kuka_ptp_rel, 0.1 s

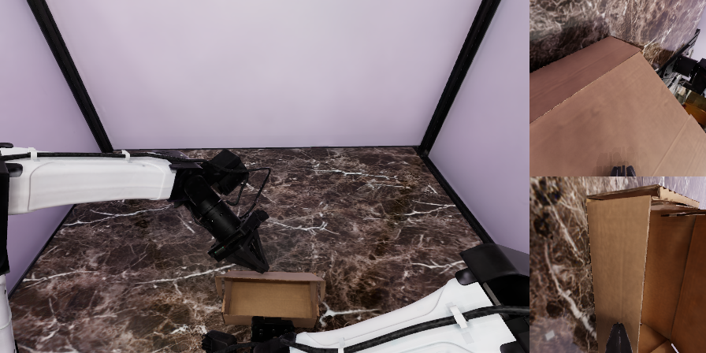R joints 96 123 83 -48 50 2, 118 -1 43, 76 4 -64, 65 -5 76, 0. L joints -46 113 84 -45 49 -40, 195 12 116, -43 -65 -63, -4 -68 73, 0. Camera -87 1 580, 76 0 -65, 0 -100 -1

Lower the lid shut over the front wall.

L: PTP_REL {A1 0.07, A2 0.10, A3 0.09, A4 -0.20, A5 0.15, A6 0.22}
